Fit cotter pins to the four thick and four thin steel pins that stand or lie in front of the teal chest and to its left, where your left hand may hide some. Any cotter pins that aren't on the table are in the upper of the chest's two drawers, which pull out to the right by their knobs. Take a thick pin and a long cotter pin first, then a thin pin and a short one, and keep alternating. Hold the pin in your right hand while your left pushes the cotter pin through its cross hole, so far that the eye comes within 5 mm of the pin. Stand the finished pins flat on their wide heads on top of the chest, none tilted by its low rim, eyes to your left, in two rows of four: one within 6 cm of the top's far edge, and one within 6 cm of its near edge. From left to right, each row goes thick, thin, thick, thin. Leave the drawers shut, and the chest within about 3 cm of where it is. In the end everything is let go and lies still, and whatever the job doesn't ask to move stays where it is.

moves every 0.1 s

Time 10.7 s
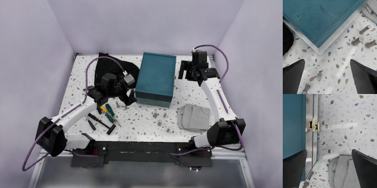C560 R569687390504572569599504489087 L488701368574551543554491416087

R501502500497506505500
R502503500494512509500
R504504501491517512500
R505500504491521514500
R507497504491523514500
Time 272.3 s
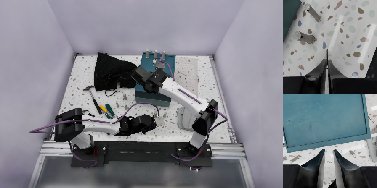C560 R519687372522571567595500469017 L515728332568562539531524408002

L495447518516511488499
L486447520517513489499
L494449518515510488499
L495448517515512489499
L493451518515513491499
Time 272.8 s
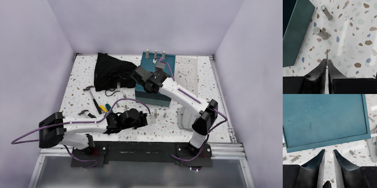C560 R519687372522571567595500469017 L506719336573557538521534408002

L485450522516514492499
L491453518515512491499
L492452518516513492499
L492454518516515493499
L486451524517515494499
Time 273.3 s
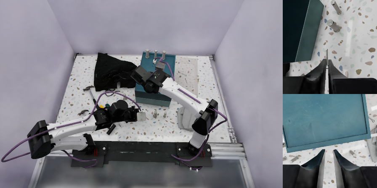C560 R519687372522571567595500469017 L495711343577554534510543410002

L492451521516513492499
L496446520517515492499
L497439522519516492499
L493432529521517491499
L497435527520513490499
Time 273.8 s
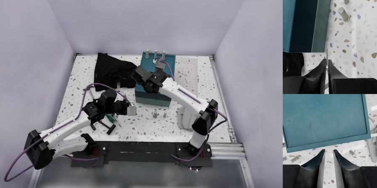C560 R519687372522571567595500469017 L485705351579554530500550413002

L499437524521515492499
L499438524521516495499
L495434531523516496499
L497441530521513496499
L500444528521513498499
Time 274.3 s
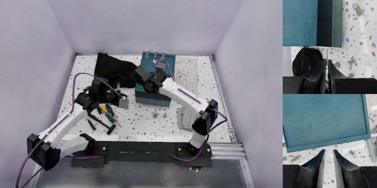C560 R519687372522571567595500469017 L480693359581552527489559420002

L501445528521513501499
L499439536523512502499
L500444532521509500499
L501447531521509501499
L502448532521508502499
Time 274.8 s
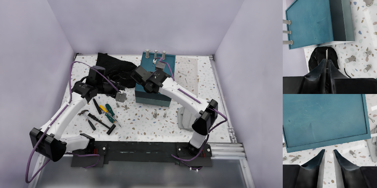C560 R519687372522571567595500469017 L478683368580555525477566429002

L502444537522507502499
R503505494503494504510 L501444539523505501499
R506511489506489507510 L499447535522504501499
R502518478509485508507 L500456527518502500499
R490515476513483510500 L501462521516501498499
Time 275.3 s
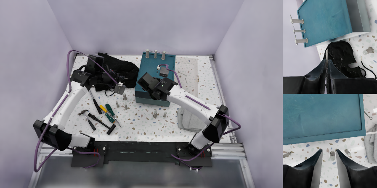C560 R524692365515570570597503477027 L477674377578556527469572438002

R478515479514484510500 L502469515514501497499
R468522484515486507500 L502470515513500497499
R465524491517489505500 L502470515513500496499
R463523494519491504500 L502469515513500496499
R462521499520493504500 L502471515512500496499
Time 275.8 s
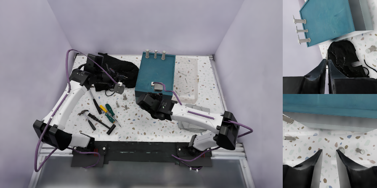C560 R514704355495561579600509499027 L477671378578555529469575441002

R460517504521495504500 L503476513510500496499
R458517507522496503500 L503485509507500497499
R468515509518498502500 L503494505504500498499
R470517508516496501500 L502498502
R469517509516495501500
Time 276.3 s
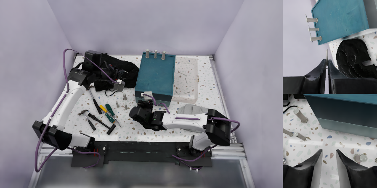C560 R502712354486546588599510511027 L478666381580550534472581448002

R464522508517493500500 L500503499
R471520506513494500500 L500504498
R471520505512492500500 L500504498
R470517507513490501500 L500504498
R467523506513488500500 L500504498
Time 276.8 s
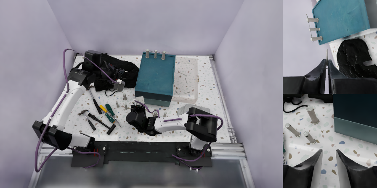C560 R491722356477535591597505523027 L478665381580550534472581448002

R469529506511487499500 L500504498
R469524506509487500500 L500504498
R471516506508488503500 L500504498
R475512505507490503500 L500503498
R481509503506492503500 L500501498
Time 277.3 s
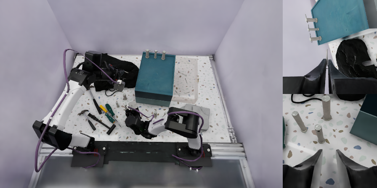C560 R482732357466529590593498536027 L478666381580550534472580448002

R485508504504494503500
R487506505503496503500
R489507506503497503500
R490507507502498503500
R490505508502498503500
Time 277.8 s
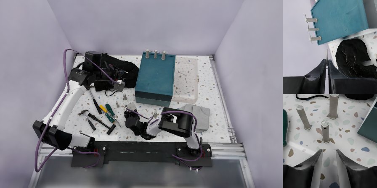C560 R479737358462527589592497540027 L478666381580550533472580447002

R489503509502498504500
R488501509502499504500
R490501508502499504500
R493500507502499504500
R495498506502499503500
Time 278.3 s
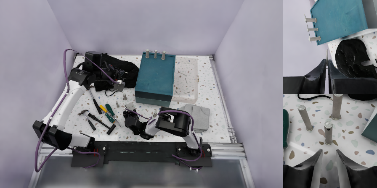C560 R477738359461526588591498541027 L478667381580551533471580447002

R496498506501500503500
R497500505
R497500505
R497500504
R497499503
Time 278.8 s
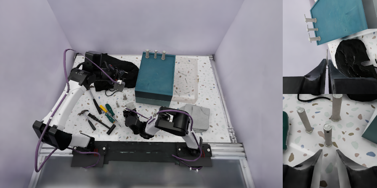C560 R477738360461525589591499541027 L478667381580551533471580447002

R497498501
R498498500
hold
hold
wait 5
R499502505 L506510494502505500499
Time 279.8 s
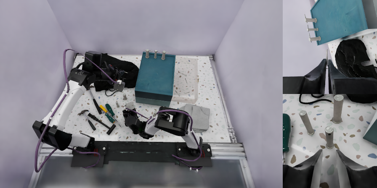C560 R476737360460524589591500541027 L478667381580550533472580447002

R496503510 L512521487503509500499
R494504514 L519525484504510500499
R493504516 L526521486505509499499
R494503514 L522507494506506499499
R494503512 L513500501506503499499
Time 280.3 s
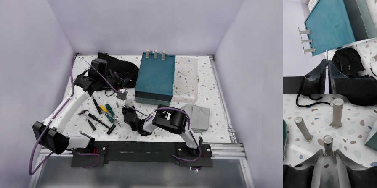C560 R475739365461524589592500540027 L484675374583550525467580450002

R495502507 L504496506505500499499
R497501503 L501498506504499500499
L500500505503499500499
L500501505
L499502504
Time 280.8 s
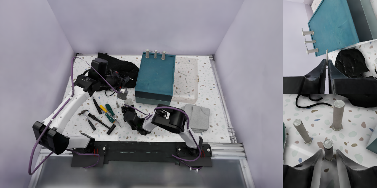C560 R474739367461524589591500540027 L485674375584548526467582452002

L499502503
L499501502
hold
R500500500500500500473
R500499501500500500473
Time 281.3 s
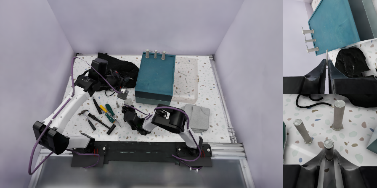C560 R474739367460524589591500541015 L484674376583549527468582453002

R500499501500500500484
R500499501500500500487
R500499501500500500487
R500499500500500500487
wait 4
R503488498501498501490
R506476496501496502490
R509462492502492504490
R511449488503489506490
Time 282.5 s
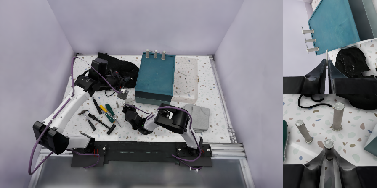C560 R475735366457524587589500545014 L484674376583549527468582453002

R509446487503488508490
R507448485504485508490
R507454483503483507490
R508461482503483505490
R507458483504483506490
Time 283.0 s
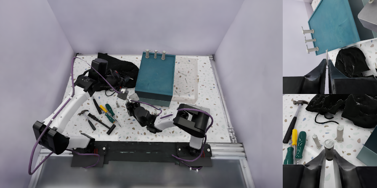C560 R478716362441516579581506558014 L484674376583549527468582453002

R506456484504482506490
R507458485504482506490
R509457490504482505490
R509458493504482505490
R510460495504482504490
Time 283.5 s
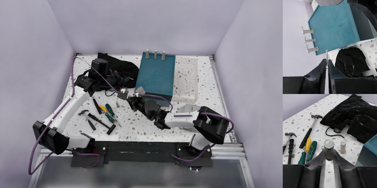C560 R481698362428506569569510572014 L484674376583549527468582453002

R512464501502479504490
R513467506501476503490
R509473506501478503490
R506476505501477502490
R502481499500477502490
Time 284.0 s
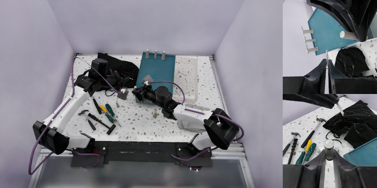C560 R489690369417506555555512583014 L484674376583549527467582453002

R502483500500478502490
R504485502500481502490
R499491496500485501490
R497496495500487500490
R497498496500489500490
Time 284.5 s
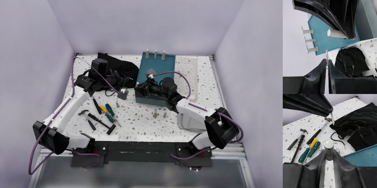C560 R492687372409506541542514590014 L484674376583549527467582453002

R500497501501491501490
R502496504501493501490
R502495504502494501490
R501494503502493501490
R499494502502494501490
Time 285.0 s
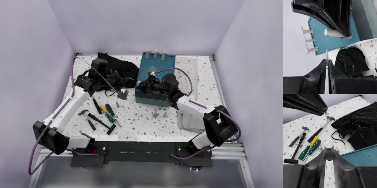C560 R494687374407506536537515592014 L484674376583549527467582453002

R498495500502495501490
R497496498502496501490
R497496498502497501490
R497496499
R497496499
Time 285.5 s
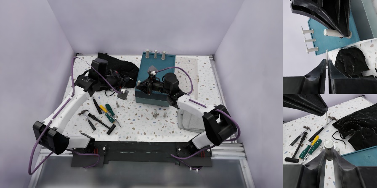C560 R493687374406506534534515593014 L484674376583549527467582453002

R498497500
R498496500
R499496500
R499496500
R499496500
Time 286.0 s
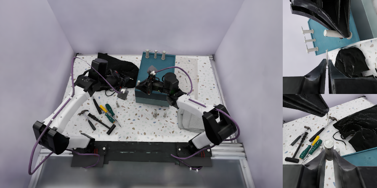C560 R493686374406506533533514593014 L484674376583549527467582453002

R500497500
hold
hold
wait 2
L504500499501499501499
L508500498
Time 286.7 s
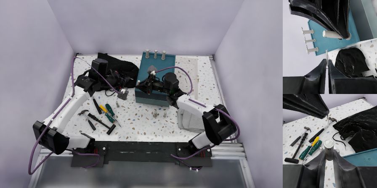C560 R493686374406505533533513593014 L485674375583549526467582453002

L510500498501498502499
L506500502501496501499
L503500505501494501499
L503499506502494501499
L505499505502494501499
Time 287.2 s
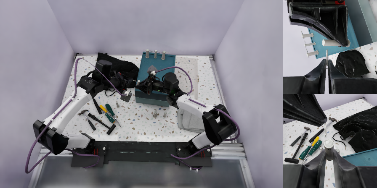C560 R493686374406505533533513593014 L489674373582551526465581454002

L505499504501494501499
L502499506501494501499
L499499507501495500499
L498499508501495500499
L498498507501496499499
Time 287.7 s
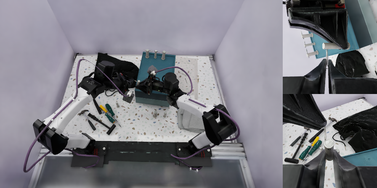C560 R493686374406505533533513593014 L490675373581552528464581454002

L498498507501496499499
L499498506501496499499
L499499505501497499499
L499500504
L499501502
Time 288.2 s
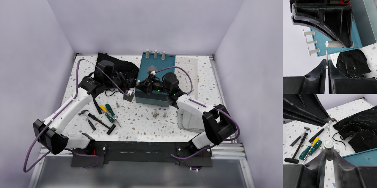C560 R493686374406505533533513593014 L490674374581550531467582454002

L499503500
L499503500
L499504499
L499503499
L499502499
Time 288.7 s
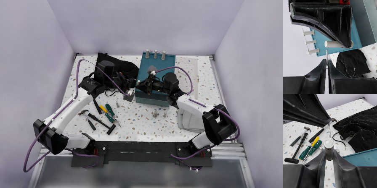C560 R493686374406505533533513593014 L490674374581550531467582453002

hold
hold
hold
L500499498
L501499498
L501499498
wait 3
L503501497
L505501496
L505501497
L502501499
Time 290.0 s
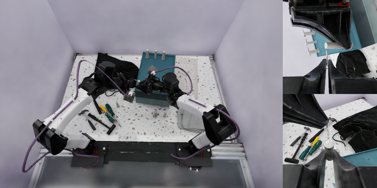C560 R493686374406505533533513593014 L490674373580551532466582454002

L502502499
L502502499
L502502499
L502501499
L503501500
L502501500
L502501500
L502500500
L502500499
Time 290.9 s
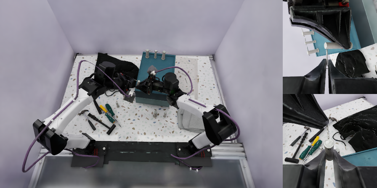C560 R493686374406505533533514593014 L490674373580551532467582453002

L502500499
L502500499
L502500499
L502500499
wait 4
L499499501
L496499502
L495499503500500500499
L495499502
L495499502
L495499502
L495499502
L495499502
L497499501
L497499500
L497500500
L498500501
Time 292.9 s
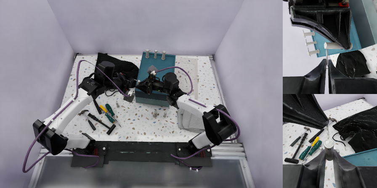C560 R493685374406505533533513593014 L490674373581550531467582454002

L498500501
L498500501
L498500501
L498499501
L498499502
L498499502
L498499501
L498499501
L498499501
L498499501
L498499501
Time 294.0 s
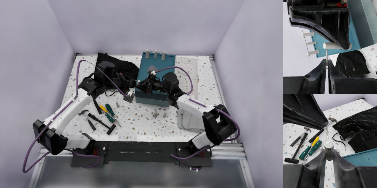C560 R493685374406505533533513593014 L490675373581551530466582453002

L498499501
L500497502
L500496503
L501495502
L501495502
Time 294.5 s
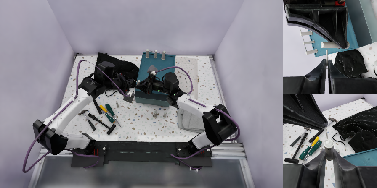C560 R493685374406505533533513593014 L489675373580552530466581453002

L501496502
L501497501
L501498501
L501498501
hold
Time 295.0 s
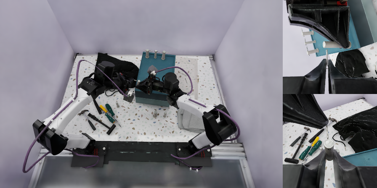C560 R493685374406505533533513593014 L490674373580551531466582453002

hold
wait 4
L503501498
L505501497
L507502496
L506502497
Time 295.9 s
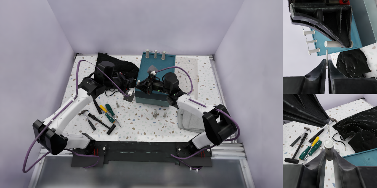C560 R493685374406505533533513593014 L490674374580550532467582454002

L505502497
L504503497
L503503497
L503503497
L503503497
L503503497
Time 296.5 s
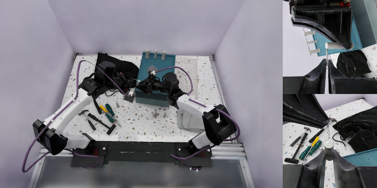C560 R493685374406505533533513593014 L491674374580550532467582454002

L502503498
L502503498
L502503498
L502502498
L502502498
L501502498
L501502498
L502502499
L501502498
L501502499
L501502499
L501502499
L501502499
L501502499
L501502499
L501502499
L501502499
L501501499
L498501500
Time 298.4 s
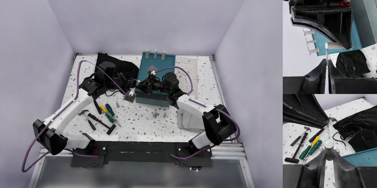C560 R493686374406505533533514593014 L491674374580551533467582453002

L496501501
L495501501
L495501501
L495501501
L495501502
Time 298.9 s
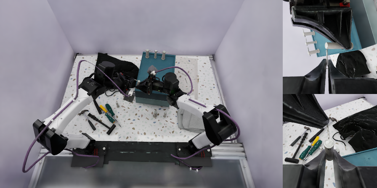C560 R493686374406505533533514593014 L490674373581550531467582454002

L495501502
L496501501
L497501500
L498501500
L498501500
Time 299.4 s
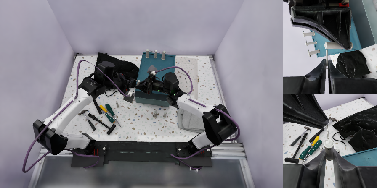C560 R493686374406505533533514593014 L490674373581550531467582454002

L498500501
L498500501
L498499501
L499498502
L499498502
L499498502
L499498502
L499498502
L499498502
L499498502
L499498502
L499498502
L499498502
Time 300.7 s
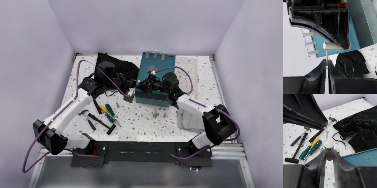C560 R493686374406505533533513593014 L490675373581551530466582453002

L499498502
L500498501
R500502500 L500497501
R500503500 L501497500
R500503500 L501497500
R500503500 L501497500
R500503500 L501497500
R500502500 L501497500
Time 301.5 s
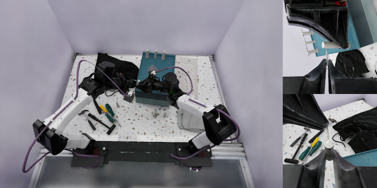C560 R493685374406504533533513593014 L490675373580551531466582453002

R500502500 L501498500
R500502500
R500502500
R500502500
R500502500
R500502500 L500498501
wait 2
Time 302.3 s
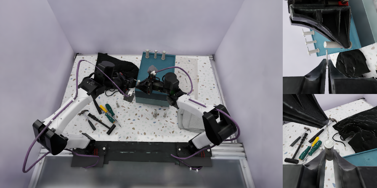C560 R493685374406505533533513593014 L490674373580551531466582454002

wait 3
L501502500
L501503500
L501503500
L501503500
L501503500
L501503500
L501503500
L501503500
L500503500
L500503499
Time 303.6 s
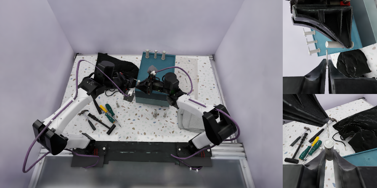C560 R493686374406505533533513593014 L490673374581550532467582454002

L500504499
L500504499
L500504499
L500504499
L500504499
L499503499
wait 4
L503501498
L505501497
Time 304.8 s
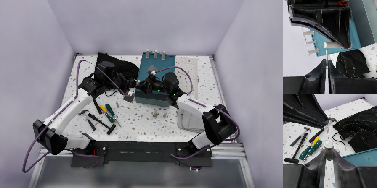C560 R493686374406505533533513593014 L490675373580551531467582453002

L506501497
L505500498
L504499499
L504499499
L503499499
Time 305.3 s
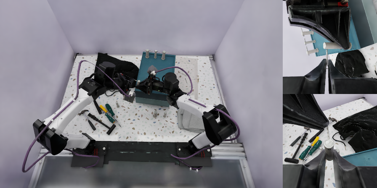C560 R493686374406505533533513593014 L490675373580551532467582453002

L503499498
L503499498
L503499498
L503499498
L503499498
L503499498
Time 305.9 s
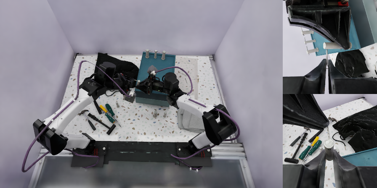C560 R493686375406505533533514593014 L490675374579551533467582453002

L503499498
L502499498
L502499498
L502499498
L502499498
L502499498
L502499498
L502499498
L502499498
L502499498
L502499498
L502499498
L502499498
L502499498
L502499498
L499498500
L496498501
L493497502
L492497502
L492497502
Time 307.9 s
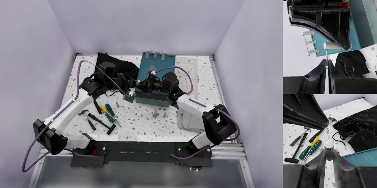C560 R493686374405505532533513594014 L491675373581550531467582453002

L493498503
L490499506500497502499
R501502502 L488500508501496503499
R501502503 L487500509501495503499
R501502503 L488500508501495503499
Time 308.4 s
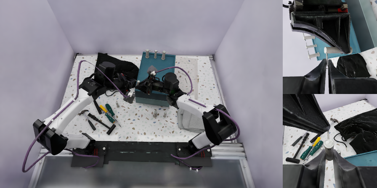C560 R493685374405504531531513594014 L492674372583549528467582454002

R501502502 L490500507500495503499
R501502502 L491499506500496502499
R501502502 L493499505500496502499
R501502501 L495500504501497502499
L497500503
